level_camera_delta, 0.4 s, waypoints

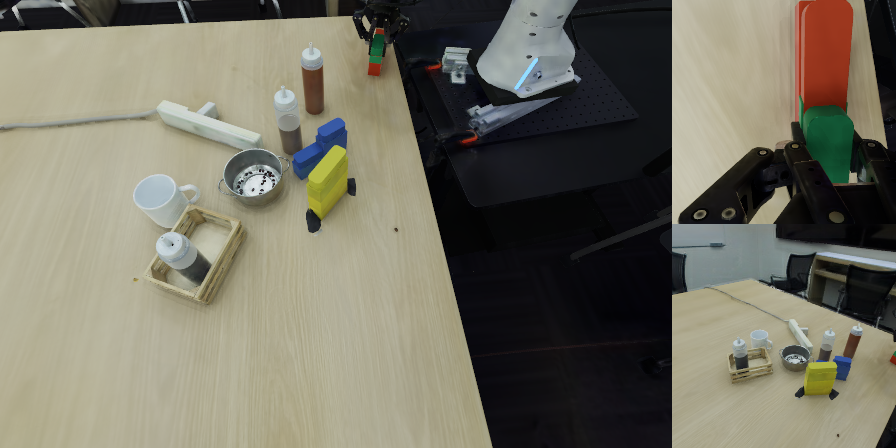R 111 568 791, 0 100 0, 98 0 -20, 31. Camera 621, 1 89 45, 100 -1 0

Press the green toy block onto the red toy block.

R500500500500500500475
